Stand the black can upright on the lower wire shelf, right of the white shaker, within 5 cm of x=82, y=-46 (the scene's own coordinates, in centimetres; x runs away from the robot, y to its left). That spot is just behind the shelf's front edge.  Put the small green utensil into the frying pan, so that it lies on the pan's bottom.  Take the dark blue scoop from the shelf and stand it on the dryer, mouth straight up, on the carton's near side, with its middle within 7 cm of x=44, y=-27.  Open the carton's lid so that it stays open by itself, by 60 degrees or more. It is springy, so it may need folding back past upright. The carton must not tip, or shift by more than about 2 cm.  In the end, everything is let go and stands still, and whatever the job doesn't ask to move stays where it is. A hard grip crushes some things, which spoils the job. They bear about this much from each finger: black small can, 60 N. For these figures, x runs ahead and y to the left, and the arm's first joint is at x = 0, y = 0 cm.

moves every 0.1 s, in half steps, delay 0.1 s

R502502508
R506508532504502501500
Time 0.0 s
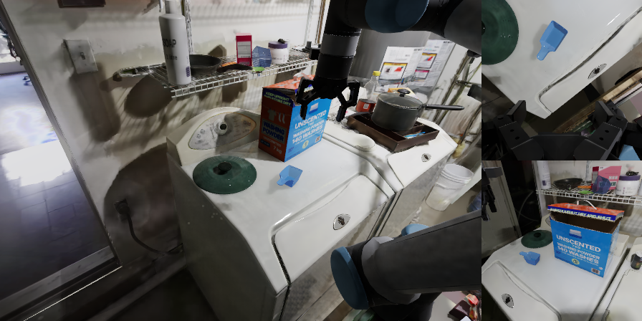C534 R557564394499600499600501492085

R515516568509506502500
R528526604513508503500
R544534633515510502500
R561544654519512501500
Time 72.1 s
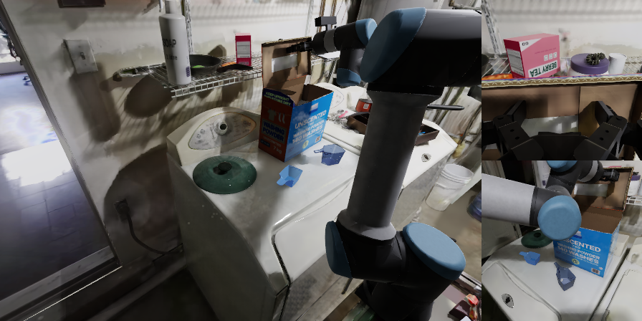C534 R558540514442531576579500561085

R484508518
R486508518497500497500
R487508516
R489508513
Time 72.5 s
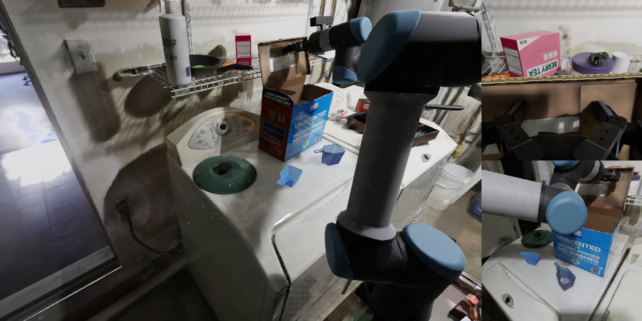C534 R555540517443533575579499561085

R490508511498500499500
R490508511
R490508511
R492506510498498499500
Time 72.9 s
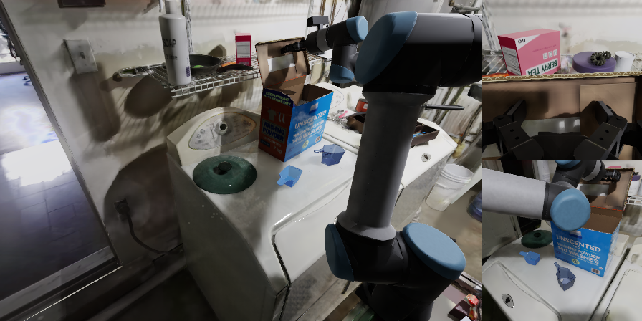C534 R554541519443534575579499561085

R492506510
R494506510
R494506508
R495504505
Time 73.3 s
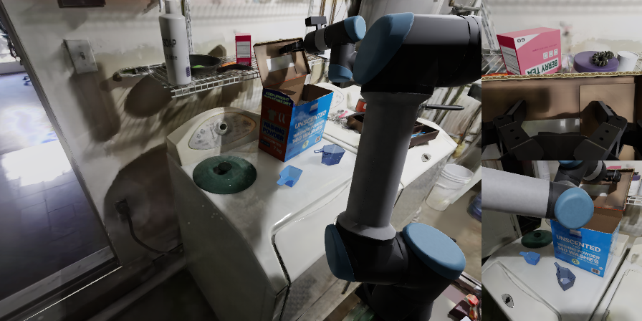C534 R553542520443535574579499561085

R493504506498500499500
R495506505
R496506507
R496506507
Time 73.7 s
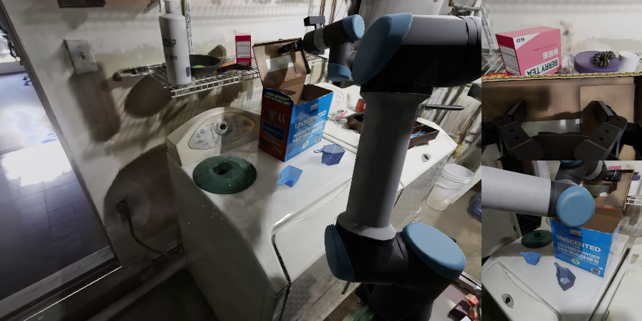C534 R552542520443536574579500561085

R494506508
R495506505
R495504505
R495504505
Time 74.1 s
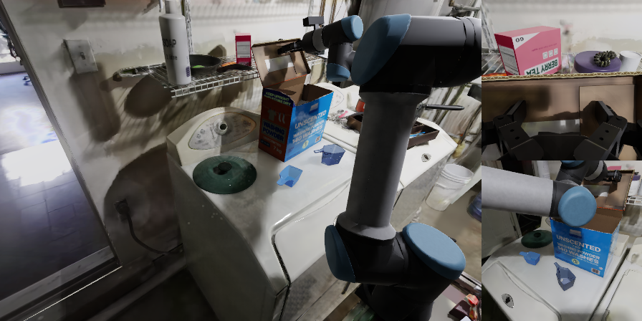C534 R552542521443536574579499561085

R495504505498500499500
R495506505
R495506505
R497504503
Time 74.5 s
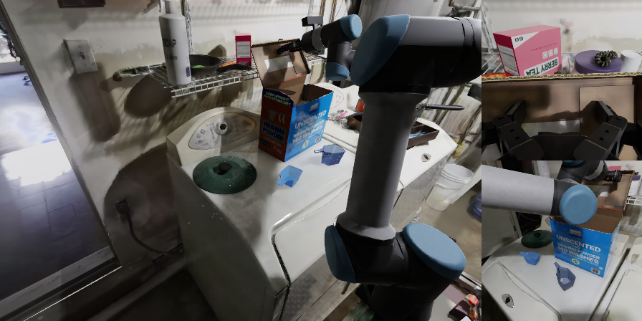C534 R551542522443537573579499561085

R499502502
hold
hold
R498504500
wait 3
R519502487
R566502451498500499500
R619504400
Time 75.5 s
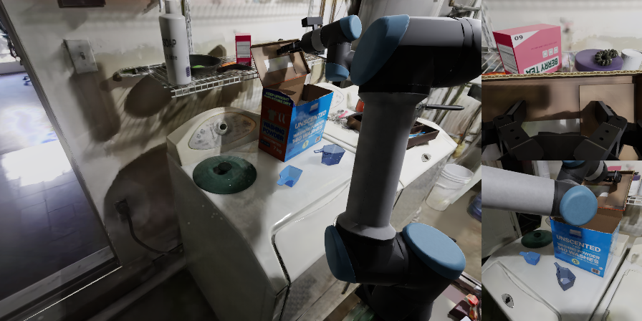C534 R554544520443538573579500561085

R650506356
R641512337
R611514349502500501500
R568512394
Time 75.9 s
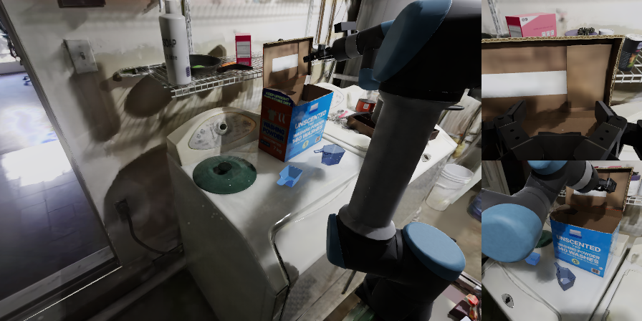C534 R578546493443539573579500562085

R531502449
R509498485
R503496497
R503496497
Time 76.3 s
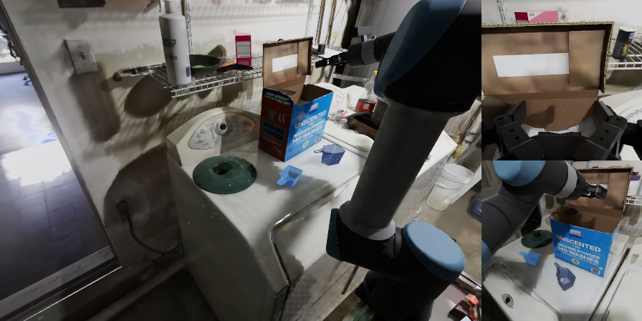C534 R582547487443538573579500562085

R501496498
R501496498
R502496500
hold
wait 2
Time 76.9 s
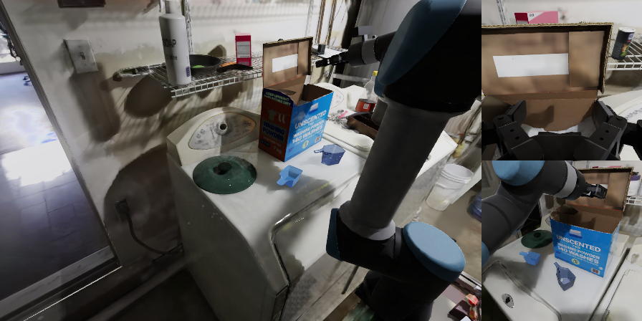C534 R582547487443538573579500561085

hold
hold
hold
hold
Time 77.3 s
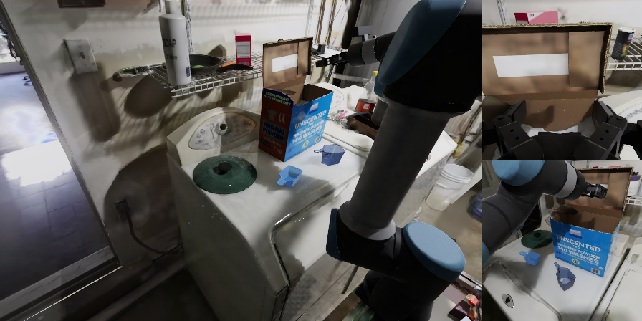C534 R582547487443538573579500561085

hold
hold
hold
hold
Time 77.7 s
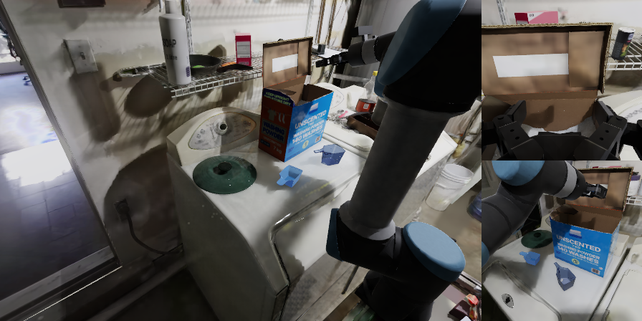C534 R582547487443538573579500561085

done
